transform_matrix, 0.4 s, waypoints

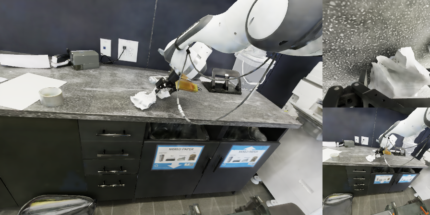R 790 129 22, 30 34 -89, -32 92 24, 87. Camera 34 353 432, 80 -25 -54, -18 -97 18
matrix: -0.900 -0.318 0.298 0.790 -0.211 0.916 0.340 0.129 -0.382 0.243 -0.892 0.022; gripper: 0.087

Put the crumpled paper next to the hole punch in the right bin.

matrix: -0.899 -0.320 0.300 0.791 -0.214 0.917 0.337 0.127 -0.383 0.239 -0.892 0.024; gripper: 0.088
